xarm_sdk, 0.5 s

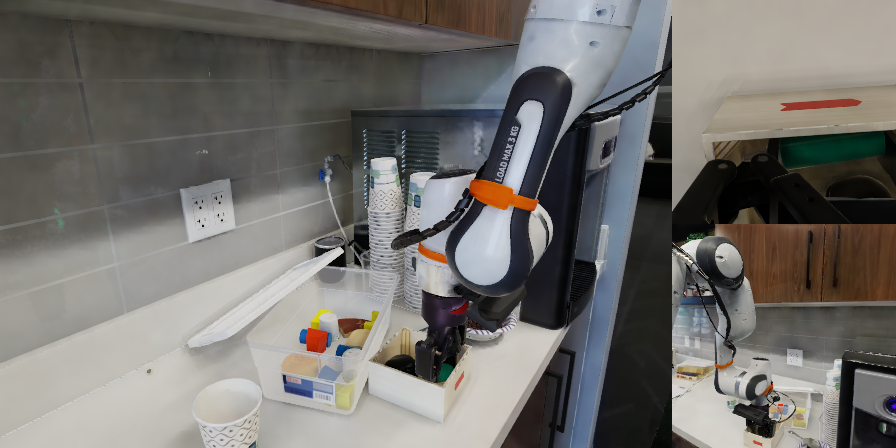R 417 0 30, 0 0 -100, -8 100 0, 64. Camera 113 550 488, 67 -69 -29, -72 -69 -3
arm.set_servo_cartesian([417.1, 0.1, 29.9, -179.9, -0.2, -175.4])
arm.set_gripper_position(609)

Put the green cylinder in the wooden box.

arm.set_servo_cartesian([417.0, 0.1, 29.8, -179.9, -0.2, -175.3])
arm.set_gripper_position(735)
